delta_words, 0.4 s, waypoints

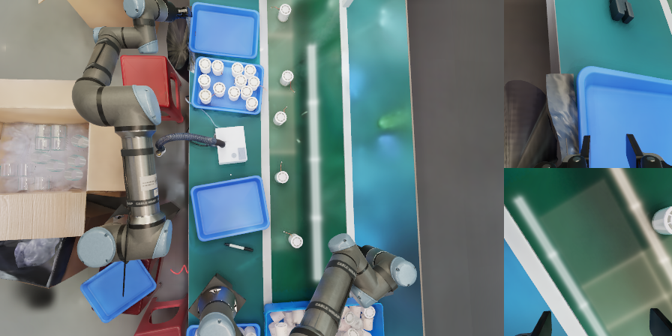R 536 1026 -258, 0 100 0, -88 0 48, 87. L -166 1143 776, 51 74 44, 85 -52 -11, 35. Camera 1242, 12 99 7, 99 -12 0

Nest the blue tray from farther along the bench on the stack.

R left 1 away 1 close 1 L right 8 down 53 near 11 tipnear 11 cw 1 tipleft 16 open 1
